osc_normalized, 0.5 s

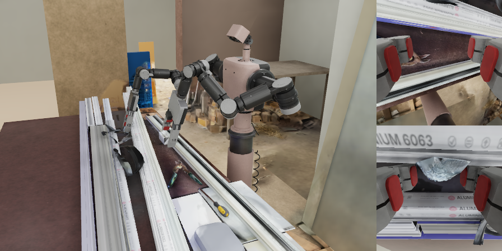R 593 -569 29, 28 -3 -96, 11 99 0, 85. L 479 75 193, 13 -41 -90, -6 -91 40, 106. Camera 946 1678 866, -32 -88 -34, -94 34 0

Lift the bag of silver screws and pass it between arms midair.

[-0.005, 0.015, 0.014, 0.001, 0.005, -0.008, -0.25, 0.000, 0.000, 0.000, 0.000, 0.000, 0.000, -0.99]
